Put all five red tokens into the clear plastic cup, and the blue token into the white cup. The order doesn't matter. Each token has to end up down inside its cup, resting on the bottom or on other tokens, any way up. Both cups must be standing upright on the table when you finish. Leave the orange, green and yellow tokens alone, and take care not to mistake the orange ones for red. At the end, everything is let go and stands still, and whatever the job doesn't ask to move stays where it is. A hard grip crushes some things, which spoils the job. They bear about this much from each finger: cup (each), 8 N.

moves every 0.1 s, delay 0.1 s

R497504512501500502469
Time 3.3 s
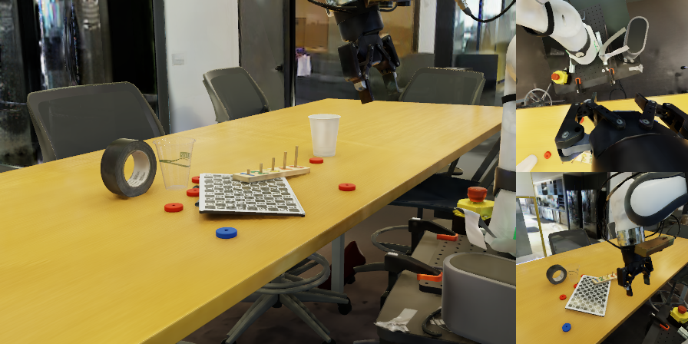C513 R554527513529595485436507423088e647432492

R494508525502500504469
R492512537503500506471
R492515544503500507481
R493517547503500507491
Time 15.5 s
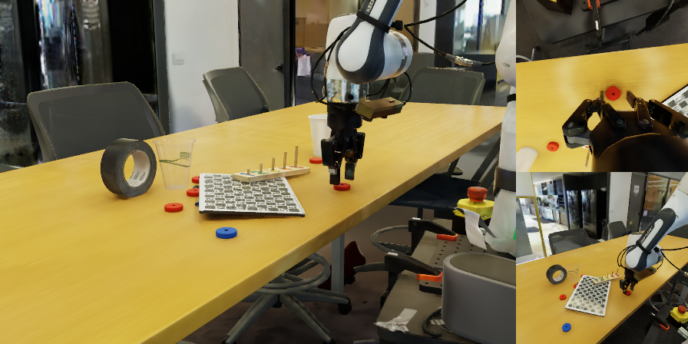C513 R545577571499600500436499423057e606427520

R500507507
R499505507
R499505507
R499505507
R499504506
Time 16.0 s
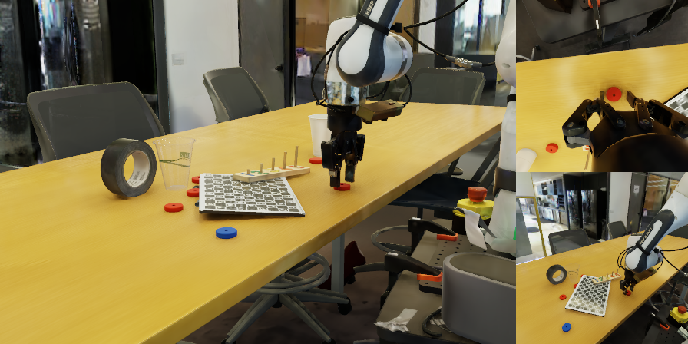C513 R545578571499600500436500423057e605427521

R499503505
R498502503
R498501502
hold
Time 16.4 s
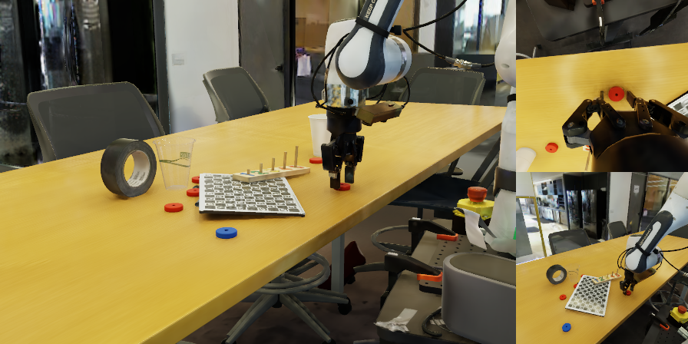C513 R545579573500600501437501422057e604428522

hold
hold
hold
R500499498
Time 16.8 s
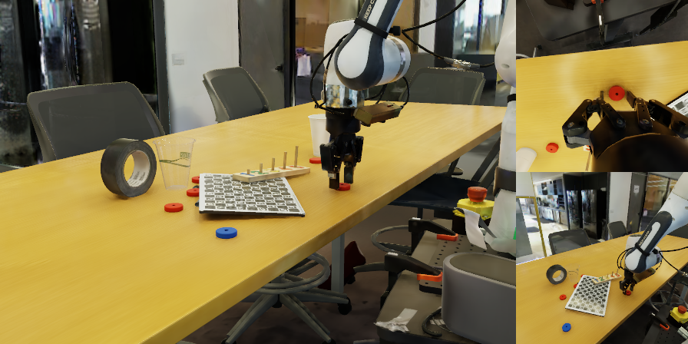C513 R545580573500600501436501423057e604428522

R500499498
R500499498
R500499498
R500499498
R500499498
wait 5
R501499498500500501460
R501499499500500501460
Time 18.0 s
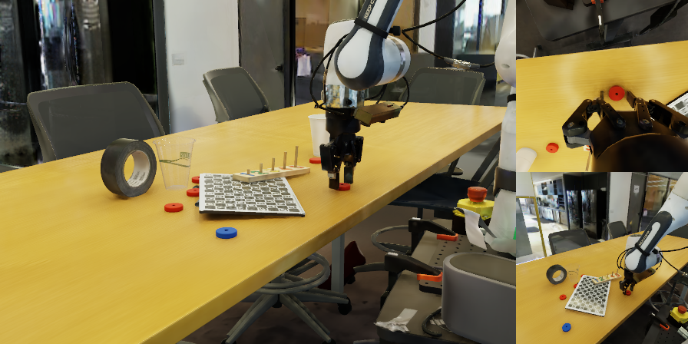C513 R545580573500600501436501423056e604428522

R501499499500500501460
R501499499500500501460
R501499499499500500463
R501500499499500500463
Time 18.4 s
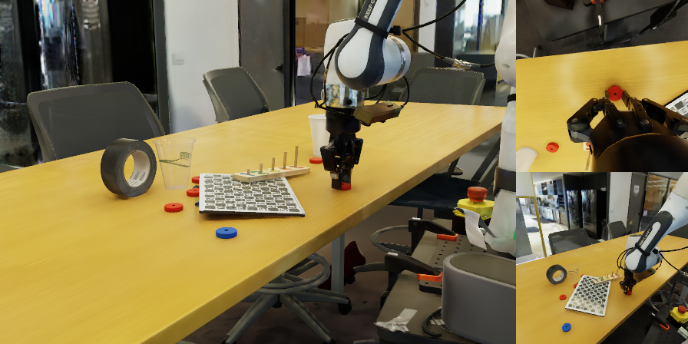C513 R545579573500600501436501423036e604428522

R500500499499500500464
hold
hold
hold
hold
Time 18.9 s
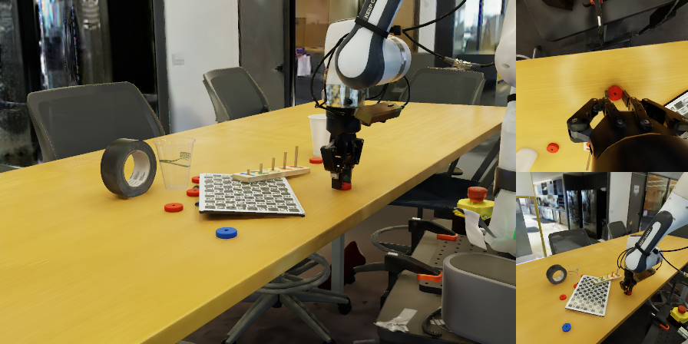C513 R545579573500600501436501423036e604428522

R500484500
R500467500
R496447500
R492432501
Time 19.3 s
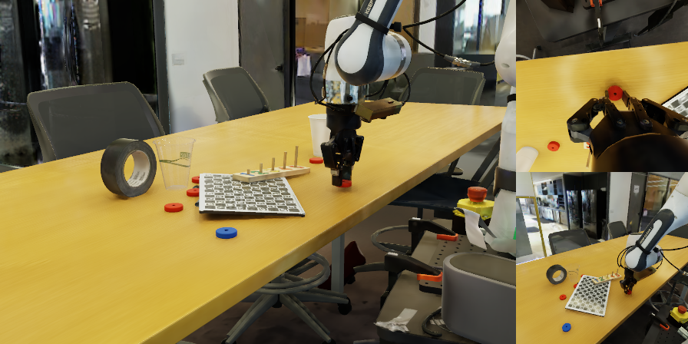C513 R545576572500600500436500423036e607427520

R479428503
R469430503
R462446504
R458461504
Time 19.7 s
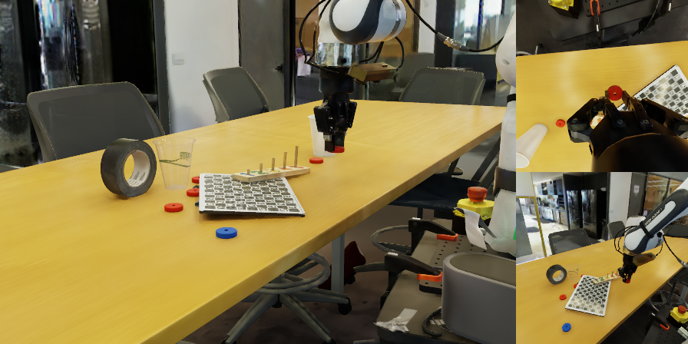C513 R539556573498600501438499422036e618425511

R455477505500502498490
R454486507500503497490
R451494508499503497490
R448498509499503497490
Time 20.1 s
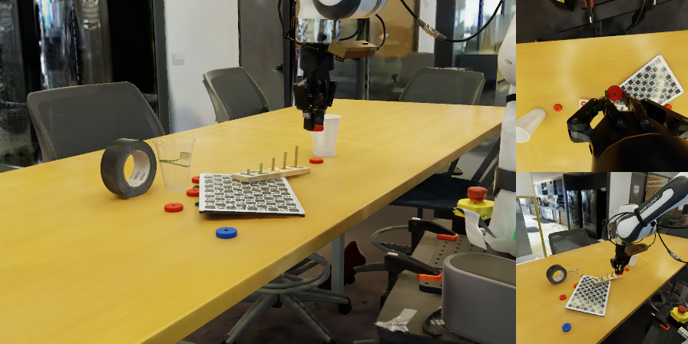C513 R528546572497600502439499421036e617425511

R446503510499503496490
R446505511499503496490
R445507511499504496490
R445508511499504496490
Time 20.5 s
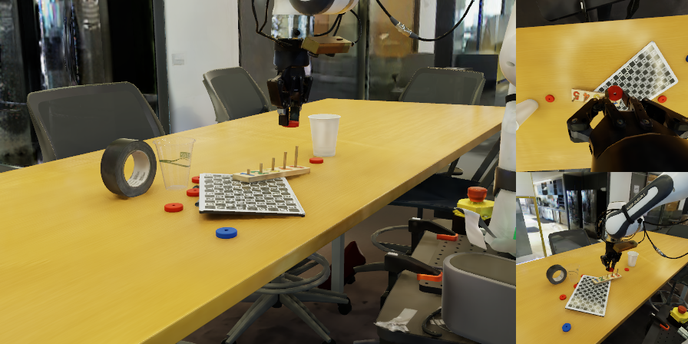C513 R514544573497600502439499421036e609426515

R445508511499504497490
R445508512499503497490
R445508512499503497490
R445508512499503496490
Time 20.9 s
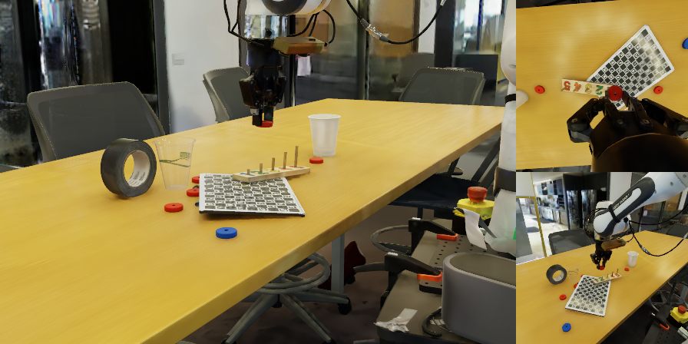C513 R500544574497600501439499421036e598429520

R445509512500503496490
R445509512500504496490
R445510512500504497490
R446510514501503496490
